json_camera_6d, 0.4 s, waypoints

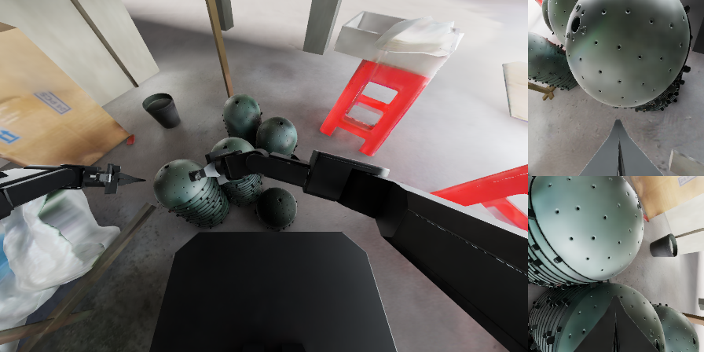R -190 -29 526, -70 1 71, -24 -95 -22, 0. L -463 16 559, 76 7 65, -2 100 -8, 0. Base. Camera 771, 0 -50 -87
{"right": {"position": [-0.190, -0.029, 0.526], "rotation": [-0.673, 0.322, -0.666, -0.236, -0.947, -0.219], "gripper": 0.000}, "left": {"position": [-0.463, 0.016, 0.559], "rotation": [0.652, -0.049, -0.756, -0.023, 0.996, -0.084], "gripper": 0.000}, "base": [0.000, 0.000, 0.000]}

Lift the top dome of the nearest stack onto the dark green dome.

{"right": {"position": [-0.190, -0.021, 0.539], "rotation": [-0.673, 0.322, -0.665, -0.236, -0.947, -0.219], "gripper": 0.000}, "left": {"position": [-0.465, 0.028, 0.579], "rotation": [0.662, -0.061, -0.747, -0.015, 0.995, -0.095], "gripper": 0.000}, "base": [0.000, 0.000, 0.000]}
